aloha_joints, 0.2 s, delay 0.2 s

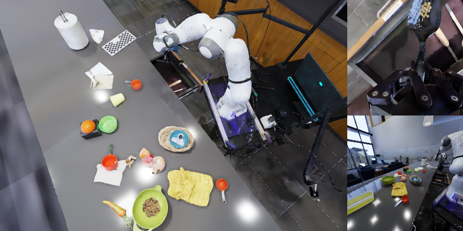R joints -25 24 -32 -116 14 130 -40, 323 -476 54, -10 4 -99, 42 91 0, 20. Camera 537 491 1119, -11 -42 -90, -97 26 0
[-0.429, 0.414, -0.555, -2.023, 0.242, 2.274, -0.697, 0.24]

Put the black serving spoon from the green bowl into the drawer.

[-0.518, 0.652, -0.440, -1.989, 0.388, 2.467, -0.781, 0.00]
